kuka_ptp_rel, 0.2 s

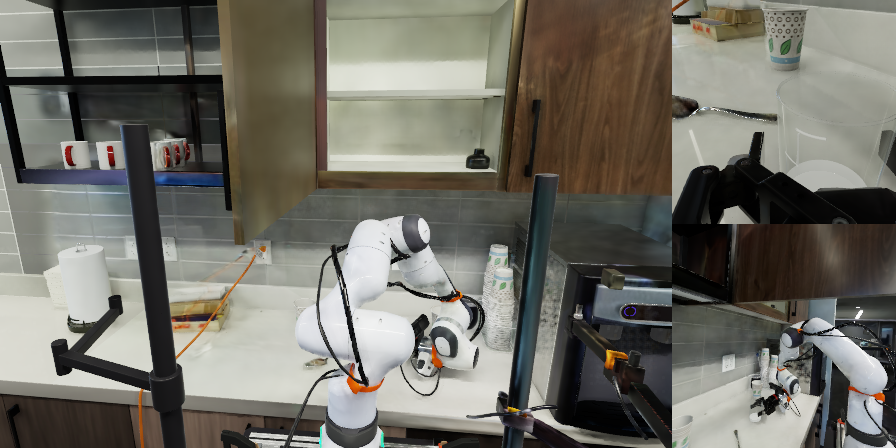R joints -9 53 -28 -116 95 79 15, 524 -65 50, 47 86 -17, 88 -48 -1, 88. Camera -768 -43 827, 96 10 -26, 10 -99 0

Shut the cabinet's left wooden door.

; hold
